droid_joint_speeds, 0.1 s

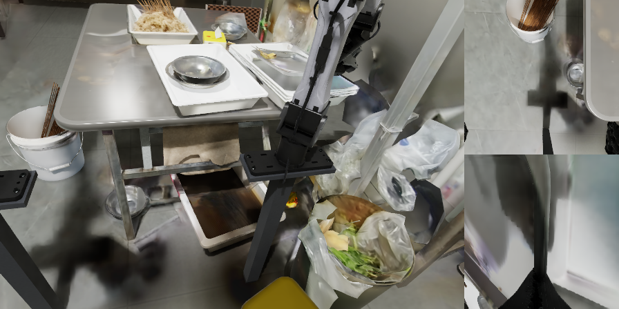R joints -47 87 54 -34 -30 45, 288 -492 104, 59 9 -81, -81 -4 -59, 2. L joints 13 78 98 -83 6 11, 279 357 313, 46 0 -89, 0 -100 0, 94. Camera -414 -17 427, 72 -27 -64, -25 -96 12

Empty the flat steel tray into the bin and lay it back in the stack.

[-0.01, -0.03, 0.01, -0.01, -0.04, -0.04, 1.00, 0.00, 0.00, 0.00, 0.00, 0.00, 0.00, 0.00]
